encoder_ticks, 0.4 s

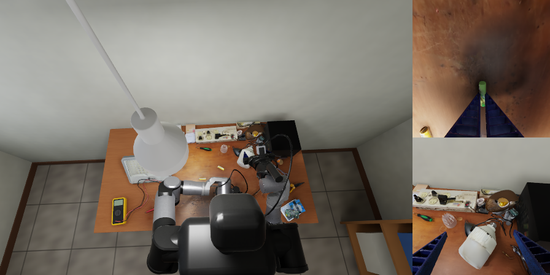R joints -11 -7 -6 -139 -14 86 -92, 442 -215 235, 82 13 -56, 15 -99 -1, 103. L joints -62 19 -80 -98 52 86 86, 225 -16 15, 0 -1 -100, -100 2 0, 9. Camera 61 51 1336, 40 0 -92, -4 -100 -2
1927,1967,1982,470,1893,3028,1001,103,1338,2258,1135,938,2636,3022,3030,9

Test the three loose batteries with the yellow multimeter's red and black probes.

1927,1967,1982,470,1893,3028,1001,103,1335,2279,1172,900,2652,3062,2951,0
